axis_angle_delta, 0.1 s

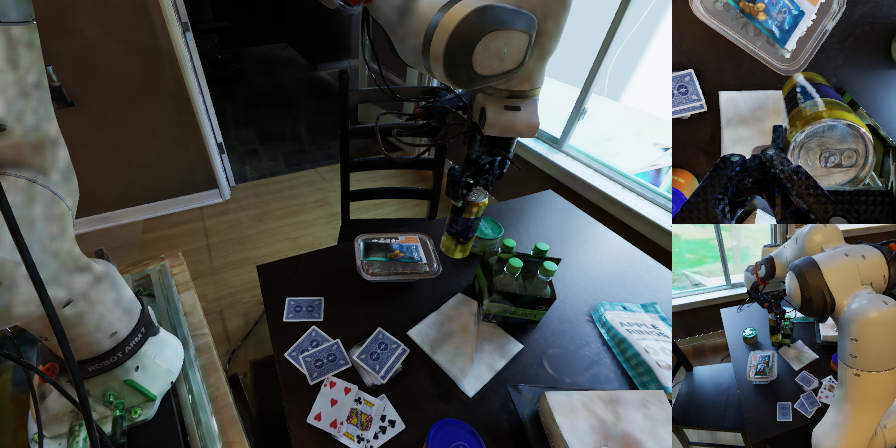R 605 -120 257, -2 1 -100, 100 5 -2, 59. Camera 161 -405 629, 38 66 -65, 85 -52 -3

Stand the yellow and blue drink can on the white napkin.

position: -2.6 -3.2 0.3; rotation: -0.04 -0.15 -0.99 8.0; gripper: 1.9
